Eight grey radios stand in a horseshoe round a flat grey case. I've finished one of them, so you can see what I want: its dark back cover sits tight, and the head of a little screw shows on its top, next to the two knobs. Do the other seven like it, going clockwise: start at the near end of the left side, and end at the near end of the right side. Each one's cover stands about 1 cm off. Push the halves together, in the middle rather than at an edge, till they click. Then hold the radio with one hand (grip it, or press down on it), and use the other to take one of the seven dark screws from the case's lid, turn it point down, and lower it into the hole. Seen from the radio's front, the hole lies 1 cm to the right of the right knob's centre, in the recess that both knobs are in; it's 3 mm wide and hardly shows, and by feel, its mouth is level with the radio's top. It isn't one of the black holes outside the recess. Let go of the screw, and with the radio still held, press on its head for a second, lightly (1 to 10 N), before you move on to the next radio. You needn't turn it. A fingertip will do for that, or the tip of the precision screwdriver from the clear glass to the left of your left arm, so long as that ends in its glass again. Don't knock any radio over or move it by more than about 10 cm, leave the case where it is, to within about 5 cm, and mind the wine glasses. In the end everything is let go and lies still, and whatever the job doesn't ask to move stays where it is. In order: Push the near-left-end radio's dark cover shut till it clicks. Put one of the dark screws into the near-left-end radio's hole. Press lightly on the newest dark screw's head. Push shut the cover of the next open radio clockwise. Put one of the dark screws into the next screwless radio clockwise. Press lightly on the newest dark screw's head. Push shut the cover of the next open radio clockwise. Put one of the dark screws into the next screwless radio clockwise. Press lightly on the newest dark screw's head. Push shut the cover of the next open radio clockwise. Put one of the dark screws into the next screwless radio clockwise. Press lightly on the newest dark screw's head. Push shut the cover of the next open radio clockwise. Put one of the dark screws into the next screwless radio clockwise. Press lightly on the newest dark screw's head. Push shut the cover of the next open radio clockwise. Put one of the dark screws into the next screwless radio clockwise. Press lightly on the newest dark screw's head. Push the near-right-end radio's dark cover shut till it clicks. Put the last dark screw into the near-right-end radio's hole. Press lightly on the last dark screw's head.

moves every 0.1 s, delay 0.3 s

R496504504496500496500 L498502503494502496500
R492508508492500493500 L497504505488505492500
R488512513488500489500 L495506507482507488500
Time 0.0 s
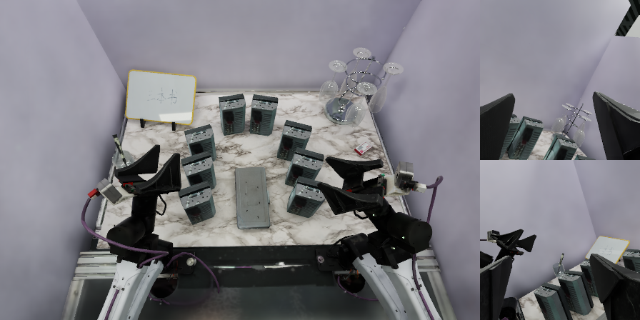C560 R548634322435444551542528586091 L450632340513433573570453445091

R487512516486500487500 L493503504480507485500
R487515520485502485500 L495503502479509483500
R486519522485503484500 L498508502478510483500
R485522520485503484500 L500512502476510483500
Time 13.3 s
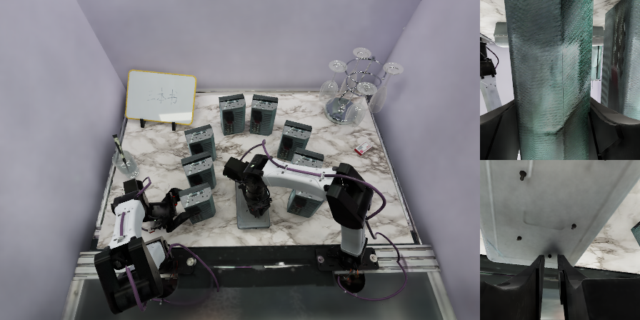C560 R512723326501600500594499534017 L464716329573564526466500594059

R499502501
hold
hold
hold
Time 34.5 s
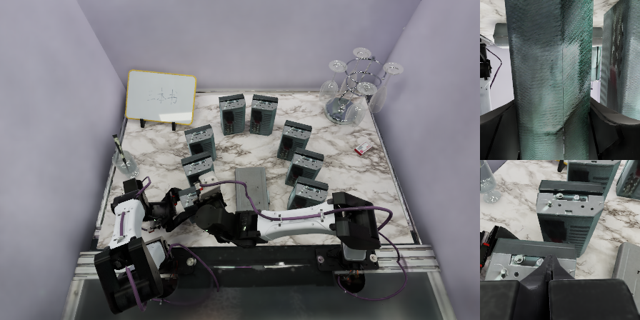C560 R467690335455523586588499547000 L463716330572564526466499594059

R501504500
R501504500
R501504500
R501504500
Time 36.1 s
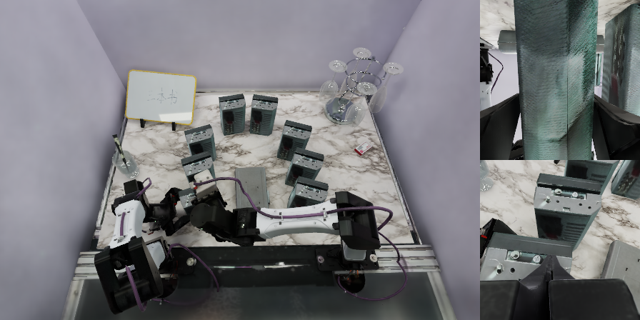C560 R468689334456529585587490548000 L463718328570567525466501594074

R530445519480509515500 L501452506504500498500
R533452516478510515517 L501444505503500497500
R534460513478510515517 L503442501502500497500
R524462506484508515515 L503454499500500496500
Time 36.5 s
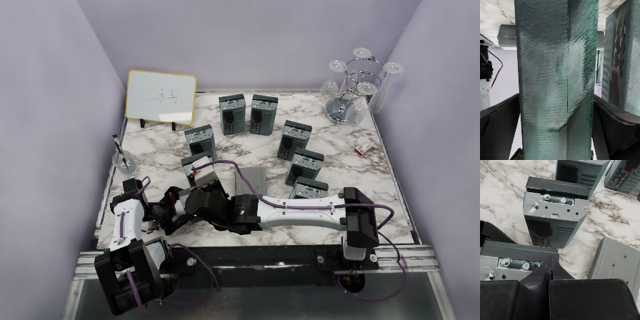C560 R471685338461541583588490546000 L463714329570567525466501594074

R519470503485508515500 L504453497500500496500
R515473503485508515500 L504451497499500495500
R510471505487508516500 L504451499500500496500
R511478509486511515500 L503453505502500497500
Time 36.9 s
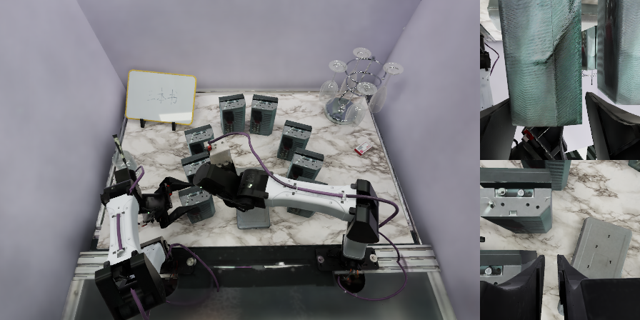C560 R482686344472560575592496538017 L462701330569567526466498594074

R510487509484512513500 L504458509501500498500
R509498508482512511500 L503464518501500499500
R508507509480513509500 L503469525502500500500
R506512507480512508500 L502479531502500500514
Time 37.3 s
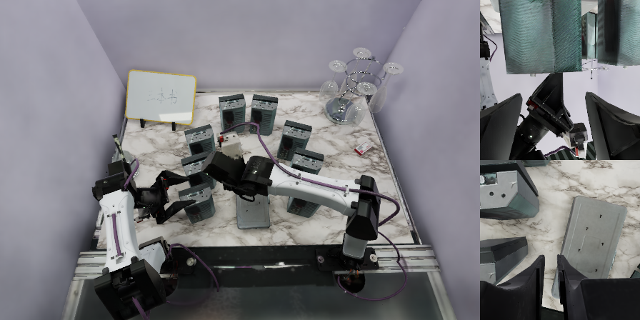C560 R490689346479573565595501530017 L462690331569567527466497594074

R503512505480512508500 L501485534502499501514
R500509504481512508500 L501490539505499502510
R499508504482513508500 L501493543507499503500
R498507505482513508500 L502496542508500503500
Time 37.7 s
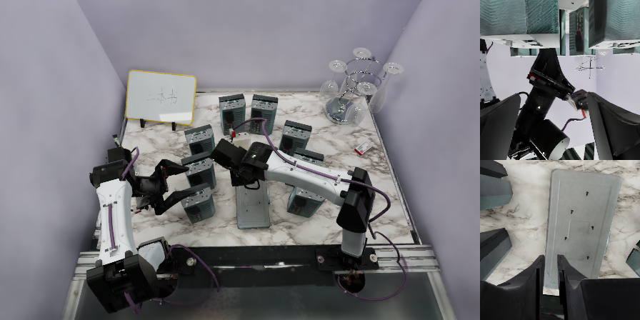C560 R498701348491588546599501517017 L462685336568569524467500594082

R498506506483513508500 L503498541509500503500
R493495507490510509500 L502495533509500502500
R491492507490511509500 L503496529509500502500
R490490506490511509500 L504495526510501501500
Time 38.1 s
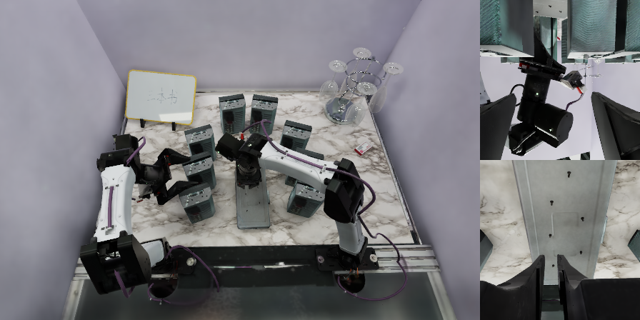C560 R504712347501598522600498504017 L462689346566572522467501594087

R488487508493510509500 L505494522509501500500
R489489509498507508500 L504495518507501499500
R486489507502504507500 L502495514504500498500
R482487507505501507500 L502496512502500498500
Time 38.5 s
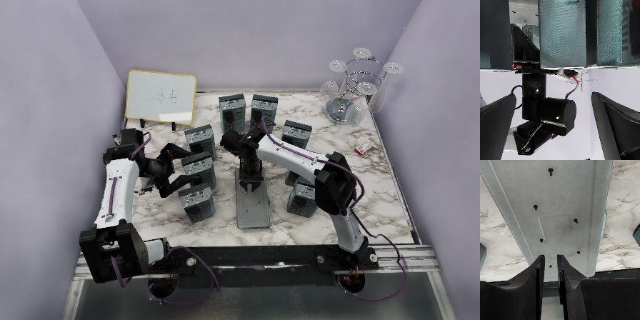C560 R506717347503600504600497494017 L462692352563574523467498594087

R482489508506501507500 L502497511501500497500
R482490509507501507500 L502496510502500497500
R482489509507501507500 L502495510502501497500
R482489509507500507500 L502494509502501497500
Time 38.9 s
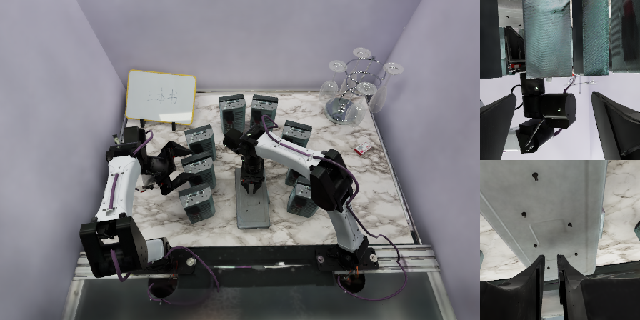C560 R508720347505600496599494490017 L462694355562575523466499594087

R482490509507500506500 L502494509502500497500
R482489510508500507500 L502492508503500497500
R482487511508501507500 L502491508504500497500
R482484511509501508500 L501491508504500497500
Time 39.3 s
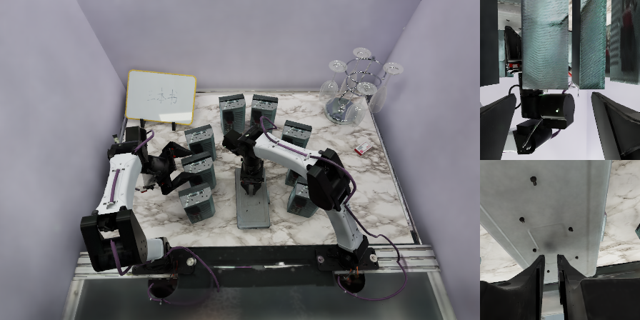C560 R508722346507600494599493490017 L461697355562575521466502594087

R482484511509501508500 L501491508504500497500
R482484511509500508500 L502491507504501497500
R482484511509500508500 L503490507504501497500
R482484511509500508500 L503489507504501497500
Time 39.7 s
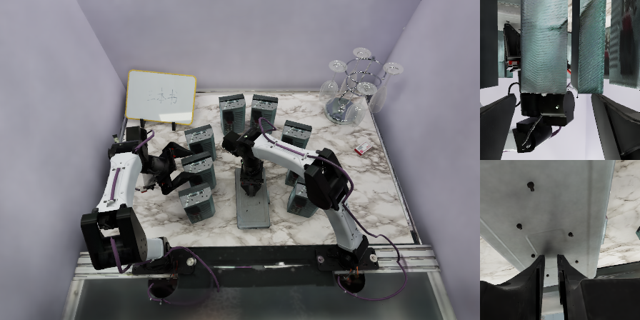C560 R508723346508599493599491490017 L461697356562576520466503594087

R482484511509500508500 L502489506505501497500
R483484511509501508500 L502489506504501497500
R486485511508501507500 L502490505504501497500
R492487509506501505500 L502492503503501498500
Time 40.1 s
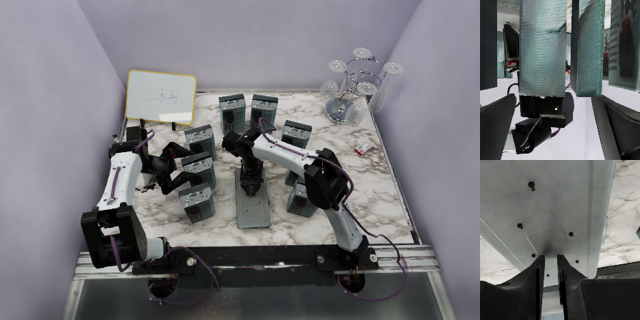C560 R507723346507599493599492490017 L461698356562576520466503594087

R496488507505501503500 L502496501
R499489504503500502500
R501492502
R501497500
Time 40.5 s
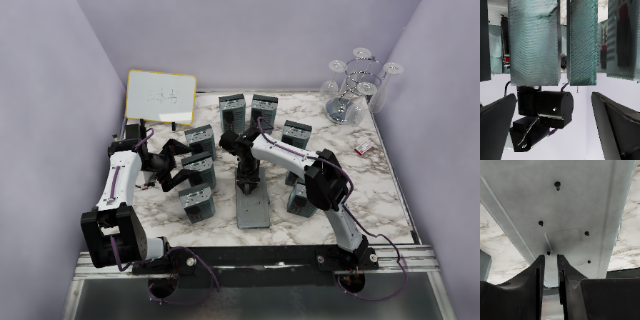C560 R504722348503600497599497489017 L462695358564573522467501594087

R502501499
R503503498
R502503498
R502503499
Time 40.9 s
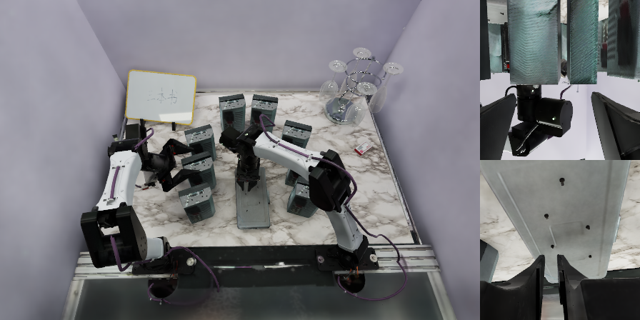C560 R503719349500600501599500489017 L462695358565573522467501594087

R501503499
R501503499
R501503499
R501503499
R501503499
R501503499 L499504501
R501503499 L499508503501500501500
R501503499 L499511503
R501503499 L500515501
R501503499 L499518499
R501503499 L500520497
R501503499 L499520498
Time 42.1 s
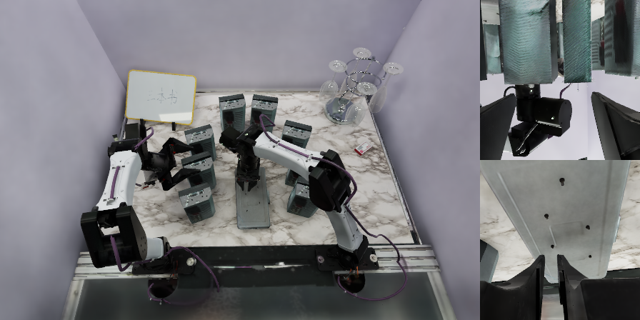C560 R503719349500600501599500489017 L462695359564573524467498594087

R501503499 L500521498
R501503499 L499525499
R500502499 L499529499498499500500
R500505498 L499533499498499500495
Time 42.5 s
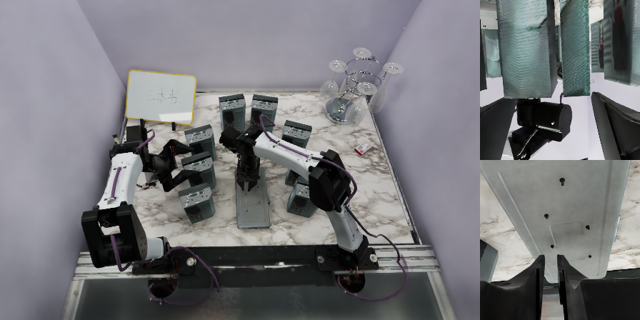C560 R503719349500600501599500489017 L462698359564573525467497594087

R500508498 L499535499499499500495
R500508498 L500527500
R500508498 L500525500
R499507498 L500523500
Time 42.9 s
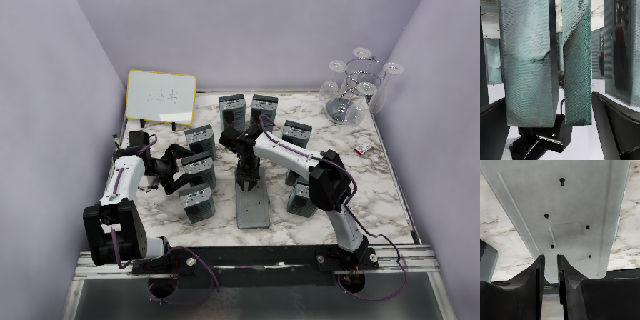C560 R503719349501600501599500490017 L462704359564573524467498594085

R498507499 L499524499
R498508499 L499523498497499500500
R498507499 L500520498497499500500
R498507499 L500519497497500500500
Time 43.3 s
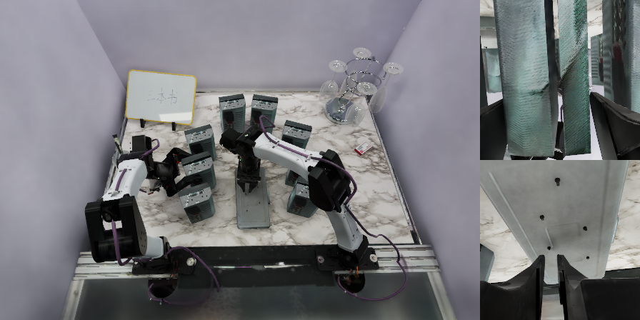C560 R504720348502600500599498490017 L462709359564572525467496594083

R498506499 L500518496497499500500
R497504499 L500518494495499500500
R497504499 L501518492495499500500
R498504499 L500515493495499500500
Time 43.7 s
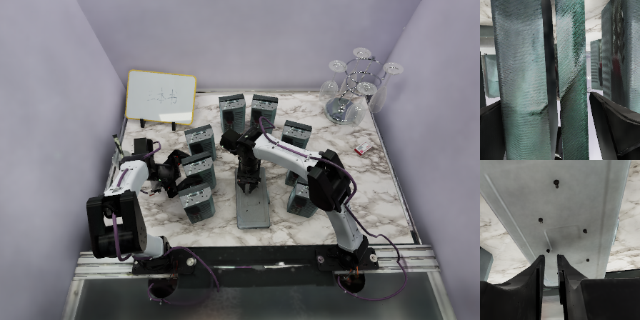C560 R504721348502600499599498490017 L462713360564572525467496594083

R498504499 L500514494495499500500
R499503500 L500512494496499500500
L500511495496499500500
L500510494496499500500
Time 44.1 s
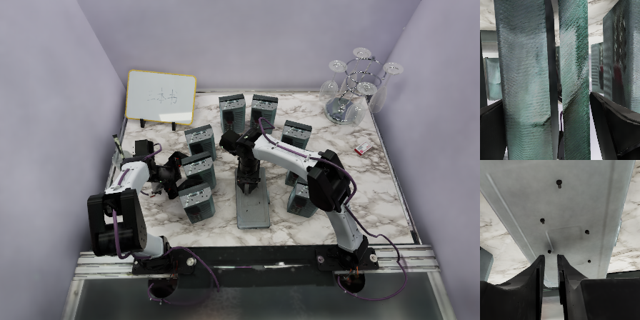C560 R504722348502600500599498490017 L462715359564572525467497594083

L500510494496499500500
L500509495496499500500
L500506497497499500500
L499503499
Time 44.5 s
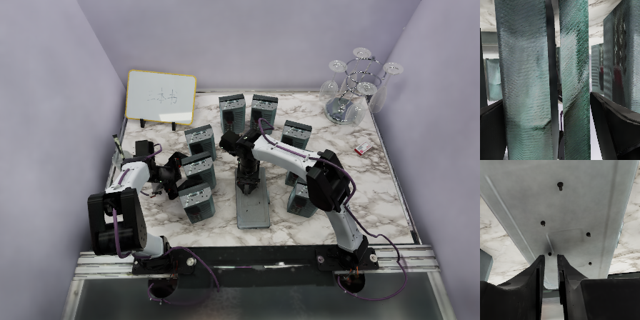C560 R503722348502600500599498490017 L462716359564573524467498594083

hold
hold
hold
hold
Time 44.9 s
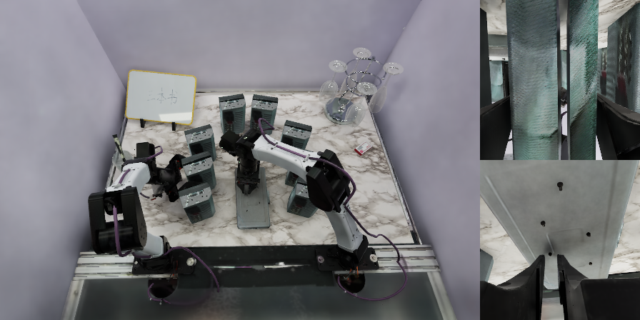C560 R503722348502600500599498490017 L462718358565573523467500594083

hold
R500500500 L500500500500500500465
R500501500 L500500500500500500465
R500502500 L500500500500500500475
R499504500 L500500501500500501490
R500505500 L500500501500500501490
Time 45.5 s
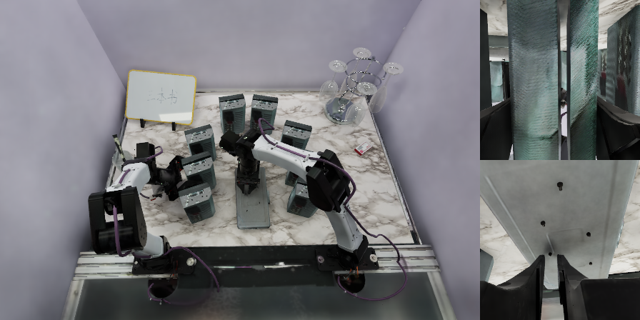C560 R503722348502600500599498489017 L462718357564573523466501594066

R500506500 L500500501500500501490
R500508500
R500509500
R500508500
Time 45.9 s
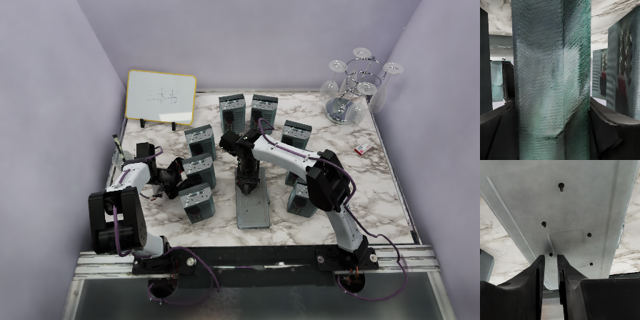C560 R503723348501600500599499489017 L462718357565573522466501594059

R500506500
R500504500
R500503500
R500502500
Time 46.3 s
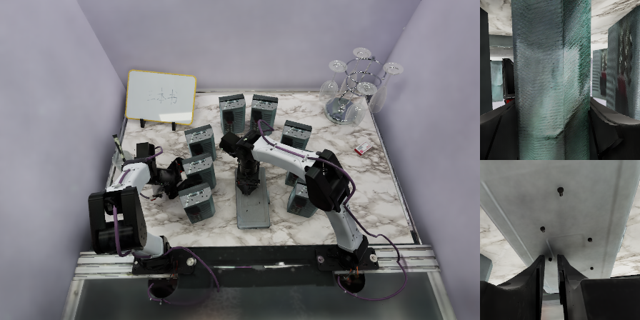C560 R503724348502600500599498489017 L462718357565573522466501594059

R500502500
R500502500
R500502500
R500502500
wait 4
R500502500500500500495
R500502500500500500495
R501501500500500500494
R501501500500500500495
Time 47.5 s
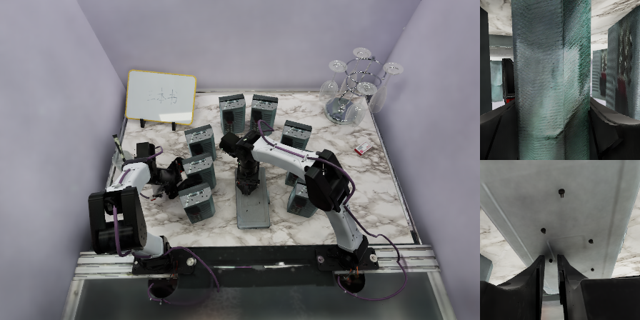C560 R503725348501600500599499489016 L462718357564573522466501594059

R501501500500500500495
R500501500501500500495
R499501501501500500495
R498501501
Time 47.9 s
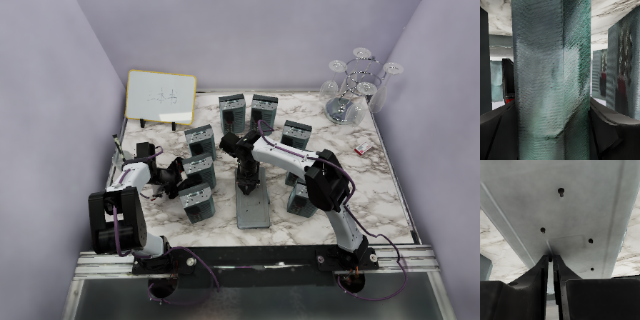C560 R503725348502600499599498489007 L462718357564573522466501594059

R498501501
R498501501
R498501502501500501507
R498501502
R498501501
R498501502
R498501501
R498495502
R498489501 L499501500
R496481504509498502500
R493472507517496504500
R490463511525495506500
R487455514530495508500
R486448519533495510500
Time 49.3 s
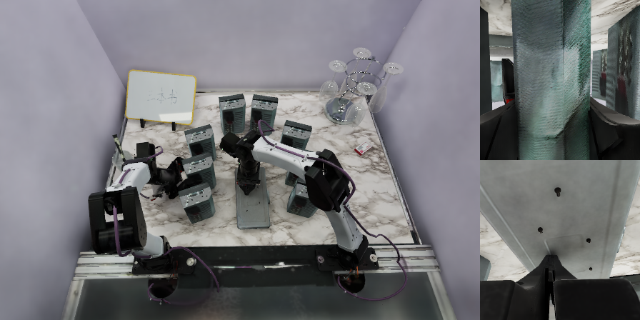C560 R504724347502600500599498490003 L462718357564573522466501594059

R486444524534496511500
R487445525535496511500
R486447525535496511500
R485448523535495510500
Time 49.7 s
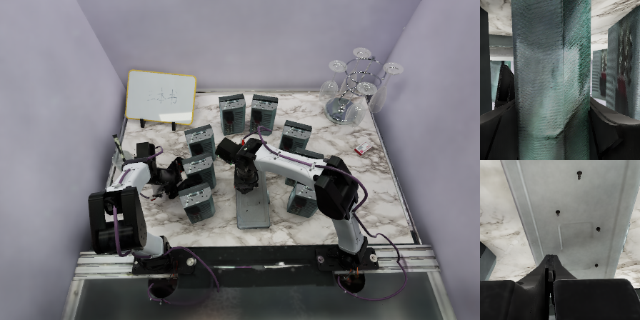C560 R500719347497598521600503497003 L462718357564573522466501594059

R484447523535495510500
R482443522536495511500
R483441522536496511500
R482435520536496511500
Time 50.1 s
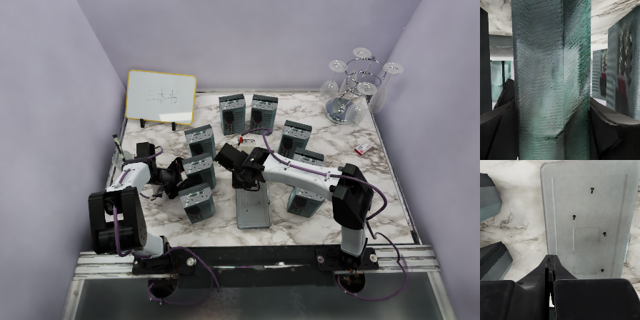C560 R497712350489588546599510505003 L462718357564573522466501594059

R480431519537496512500
R480426516537497512500
R480422513537497512500
R479418512536499511500
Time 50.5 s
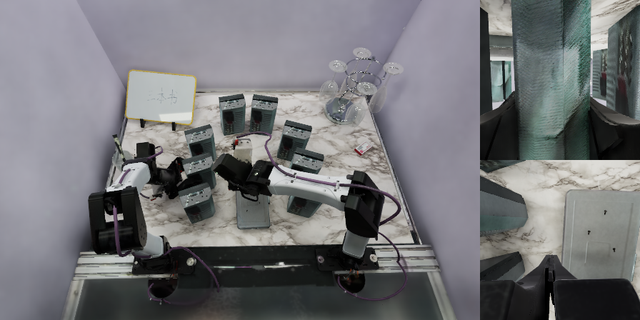C560 R492705351479572566598514516003 L462718357564573522466501594059

R486429512527501509500
R487428511526502508500
R495440510520502506500
R489437509520502506500
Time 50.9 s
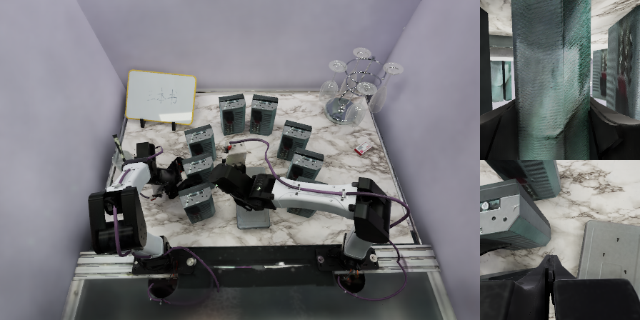C560 R484694351470550581595514527003 L462718357564573522466501594059

R484436510520502505500
R475445513519502503500
R467456518517502501500
R469476522512502498500
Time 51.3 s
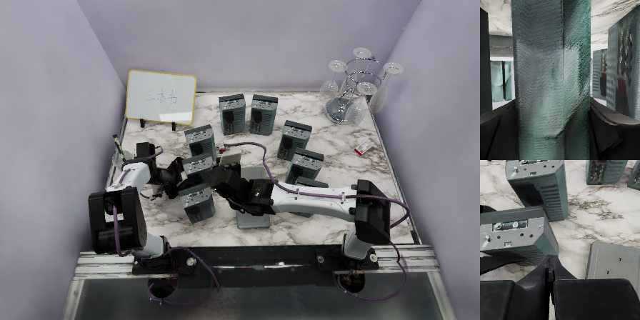C560 R480686352468536588595510530003 L462718357564573522466501594059

R476489522509502497500
R483489520507502498500
R487482517506501501500
R492476516505502503500
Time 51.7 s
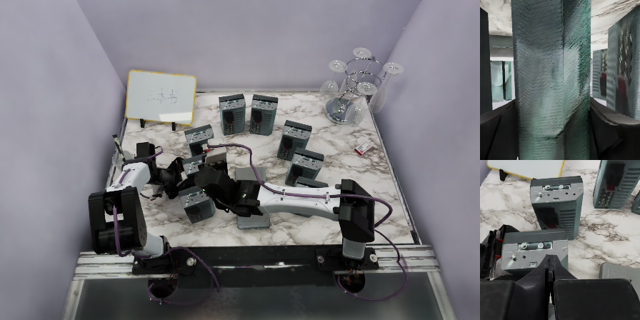C560 R471683355467527591594504533003 L462718357564573522466501594059

R496475515505503504500
R498476515504503504500
R499478514504503503500
R499477512503503504500
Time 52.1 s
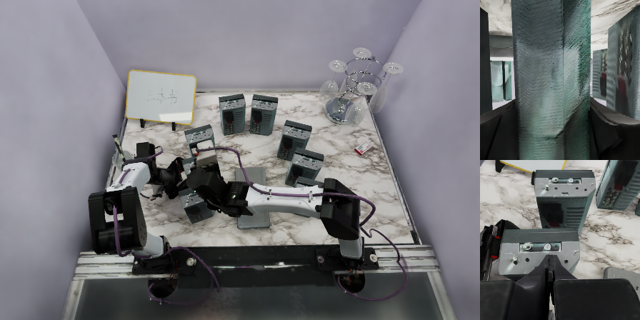C560 R467688357468527591594497534003 L462718357564573522466501594059

R499476512503503504500
R499477512503503504500
R499479512503503503500
R500481512503503503500
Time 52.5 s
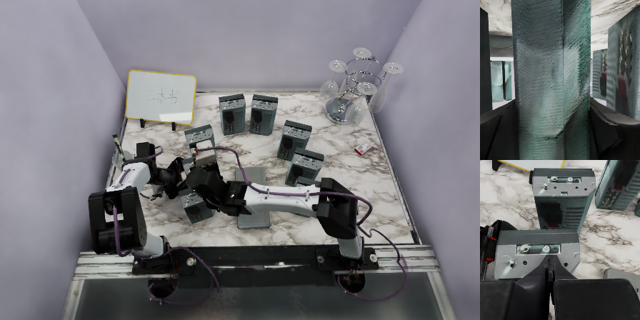C560 R466690358469527591594496533003 L462718357564573522466501594059

R500482512503503503500
R501482511503503502500
R501483511503503502500
R502484511502502501500
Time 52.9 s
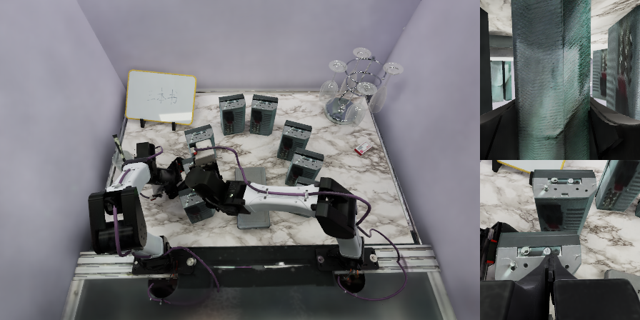C560 R466690359469527591594496533003 L462718357564573522466501594059

R502483510502502501500
R502483510502502501500
R501484509502502501500
R501483509502502501500
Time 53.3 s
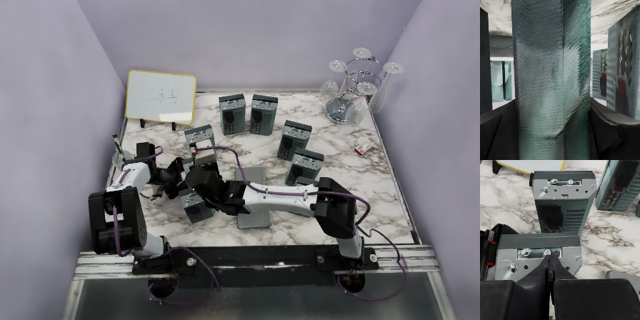C560 R466690359469527591594497533003 L462718357564573522466501594059

R501484508502502501500
R501485505
R501490502
R502494500
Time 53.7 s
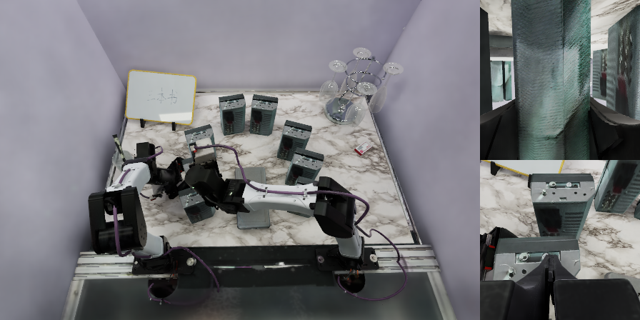C560 R466689361470526592595497532003 L462718357564573522466501594059

R502496500
R501496499
R501496499
R500496499
